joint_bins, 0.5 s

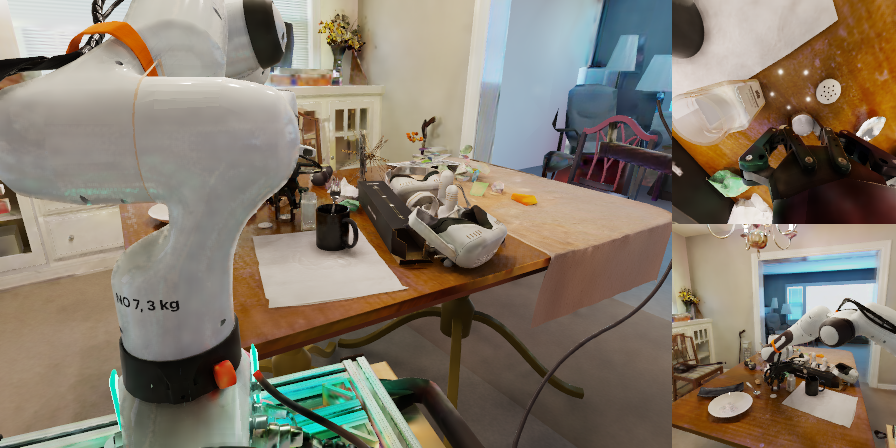R joints -10 57 -14 -71 15 129 7, 709 -256 14, 0 1 -100, 56 83 1, 42. Camera -403 -35 416, 89 -30 -35, -32 -95 1

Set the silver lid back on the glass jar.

133 100 120 121 126 106 127 5
